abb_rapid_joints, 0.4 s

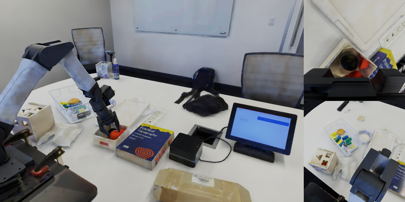R joints -2 138 77 -13 12 -54, 424 -89 55, 26 -22 -94, 72 -61 35, 43. Camera -145 -630 615, 77 45 -44, 50 -86 0
MoveAbsJ [-2.5,138.2,77.1,-12.7,12.1,-54.0], vmax, fine, tool0;
g_MoveTo 42.5;

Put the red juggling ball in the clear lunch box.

MoveAbsJ [-1.0,127.3,72.7,-20.2,11.6,-51.7], vmax, fine, tool0;
g_MoveTo 32.6;
